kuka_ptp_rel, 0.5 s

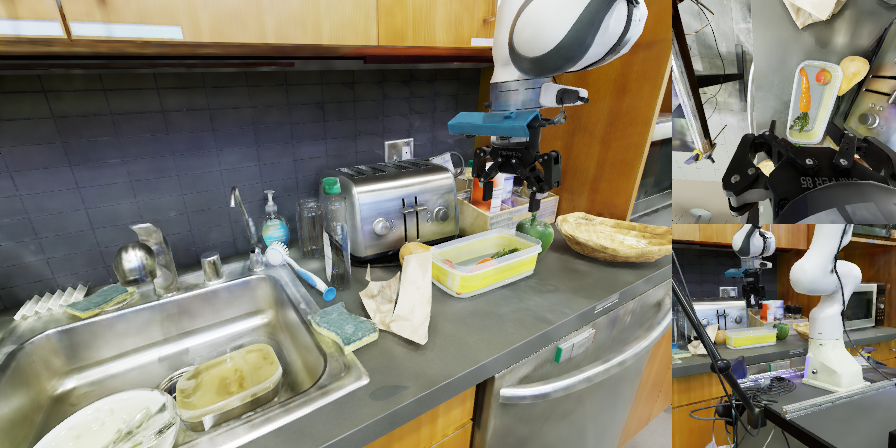R joints -2 -11 4 -142 -5 131 91, 454 9 174, 0 -7 -100, 100 6 -1, 87. Camera 80 531 366, 86 -38 -35, -43 -90 -6

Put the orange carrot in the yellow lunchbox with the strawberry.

PTP_REL {A1 -0.27, A2 -0.03, A3 0.24, A4 -0.02, A5 0.03, A6 0.02, A7 -0.07}
